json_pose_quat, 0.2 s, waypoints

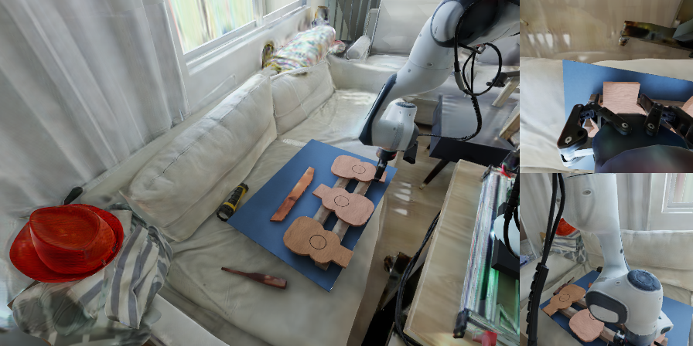R 372 -348 86, 1 1 -100, -15 99 1, 89. Camera 261 548 856, 49 -54 -68, -78 -62 -7
{"arm": {"position": [0.372, -0.348, 0.086], "rotation": [0.003, -0.074, 0.997, 0.004], "gripper": 0.089}}

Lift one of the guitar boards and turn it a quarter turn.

{"arm": {"position": [0.373, -0.348, 0.086], "rotation": [0.002, -0.071, 0.997, 0.003], "gripper": 0.032}}
